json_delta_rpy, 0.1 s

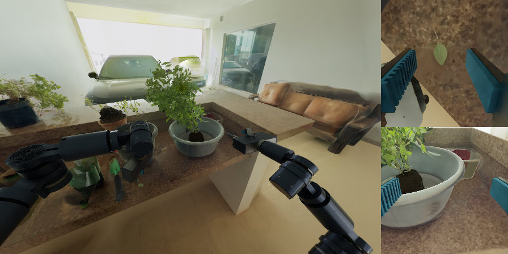R 669 -241 237, 93 28 -26, 29 -96 1, 80. L 540 256 69, 8 25 -96, 96 -26 1, 43. Base. Camera 144 0 589, 86 -1 -51, -1 -100 0

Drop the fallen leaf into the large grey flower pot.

{"left": {"position": {"x": -0.3, "y": 3.1, "z": -7.4}}}
